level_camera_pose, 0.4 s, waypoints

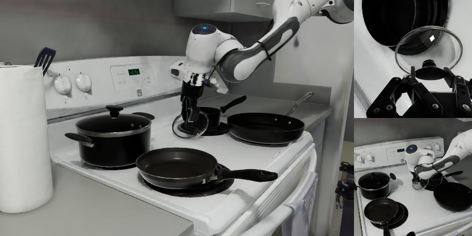R 36 268 1065, -13 89 43, 26 45 -85, 59. Camera 335, 0 24 97, 100 0 0
R509567516487589543526545415059

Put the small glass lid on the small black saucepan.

R513551523478594527515531406019
